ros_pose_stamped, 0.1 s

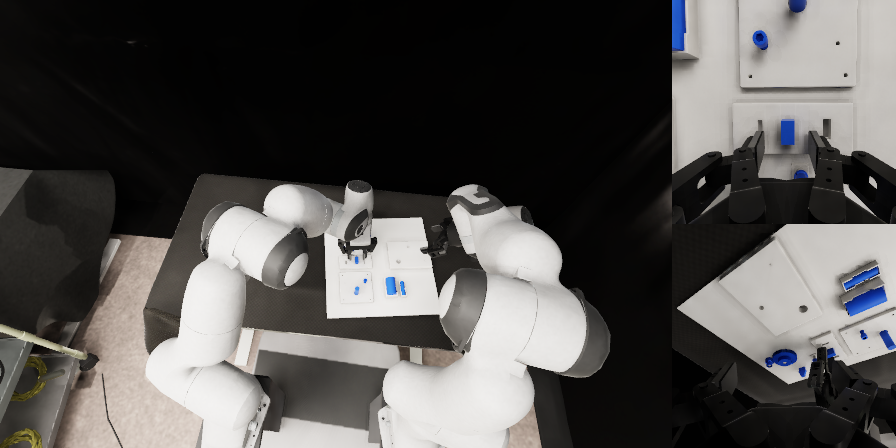R 498 -283 178, 24 52 -82, -91 42 1, 85. L 489 -62 36, -18 -6 -98, -14 99 -3, 40. Camera -81 -23 1156, 53 4 -85, 10 -100 2
right_pose: {position: {x: 0.4977, y: -0.2826, z: 0.1782}, orientation: {x: -0.511, y: 0.805, z: 0.164, w: 0.252}}
right_gripper: {position: 0.0848}
left_pose: {position: {x: 0.4889, y: -0.0624, z: 0.0364}, orientation: {x: 0.070, y: -0.993, z: 0.023, w: 0.093}}
left_gripper: {position: 0.0397}

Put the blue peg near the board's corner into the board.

right_pose: {position: {x: 0.4976, y: -0.2826, z: 0.1782}, orientation: {x: -0.511, y: 0.805, z: 0.164, w: 0.252}}
right_gripper: {position: 0.0850}
left_pose: {position: {x: 0.4877, y: -0.0604, z: 0.0405}, orientation: {x: 0.070, y: -0.993, z: 0.020, w: 0.094}}
left_gripper: {position: 0.0399}
